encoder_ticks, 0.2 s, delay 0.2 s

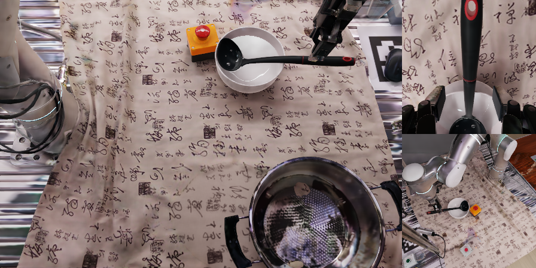R joints 15 -31 7 91 -1 27 31, 625 133 156, -9 1 -100, -16 -99 0, 55. Camera 361 -347 832, 0 36 -93, 100 0 0
2220,1698,2127,3082,2036,2350,2399,55

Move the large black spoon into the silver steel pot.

2222,1686,2125,3086,2035,2367,2401,55
